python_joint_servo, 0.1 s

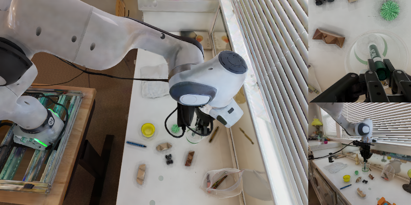R joints -17 26 19 -98 -9 121 4, 657 -3 128, -3 3 -100, -3 100 3, 18. Camera 519 -329 764, -5 55 -83, 100 8 0
arm.servo_j([-0.296, 0.454, 0.325, -1.708, -0.154, 2.116, 0.065])
arm.gripper.move(0.018)

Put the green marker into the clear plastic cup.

arm.servo_j([-0.285, 0.449, 0.312, -1.756, -0.185, 2.187, 0.094])
arm.gripper.move(0.000)
